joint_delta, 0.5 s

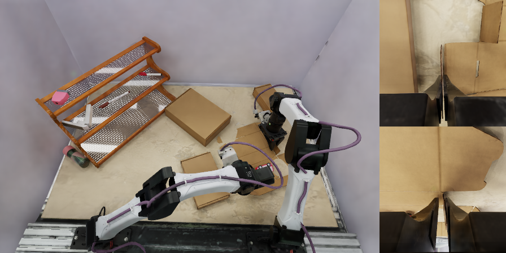R joints -5 131 105 -68 1 -28, 387 -362 17, -9 -2 -100, 38 -93 -2, 12. L joints -73 143 126 -65 -33 -96, 214 -173 29, 55 5 -84, 37 -91 19, 1. Camera -89 -3 856, 56 1 -83, 3 -100 0

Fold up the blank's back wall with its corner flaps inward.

R500500500499500500493 L500500500500500500499
